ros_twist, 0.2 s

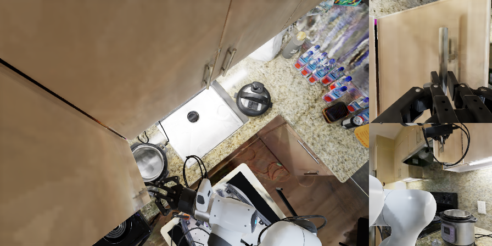R 343 101 856, 81 52 -26, -54 84 -1, 13. Camera 300 -9 1690, 17 -14 -98, -64 -77 0

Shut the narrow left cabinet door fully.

twist: {linear: {x: 0.039, y: 0.124, z: -0.001}, angular: {x: 0.00, y: 0.01, z: -0.16}}
gripper: {position: 0.000}
